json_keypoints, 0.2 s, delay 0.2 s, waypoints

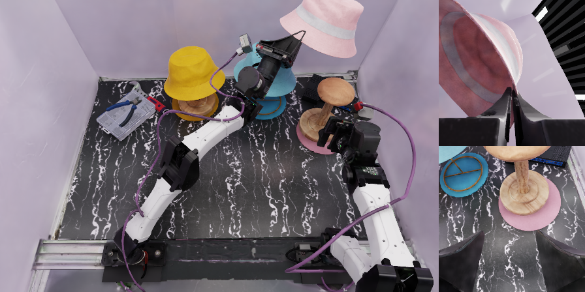R 323 -324 206, 91 -7 -41, -14 -98 -14, 70. L 487 -187 444, 71 -45 55, -43 34 84, 0. Camera -156 16 958, 50 2 -86, 0 -100 -2
{"right": {"points": [213.6, -315.7, 255.2, 328.9, -280.4, 212.1, 316.2, -368.5, 199.5]}, "left": {"points": [402.4, -133.5, 378.8, 482.9, -183.8, 452.9, 491.7, -190.8, 435.7]}}

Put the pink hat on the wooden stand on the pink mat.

{"right": {"points": [254.0, -326.5, 208.7, 371.3, -292.6, 169.8, 359.4, -381.2, 160.5]}, "left": {"points": [401.3, -133.6, 381.2, 481.8, -183.5, 455.6, 490.4, -190.4, 438.9]}}
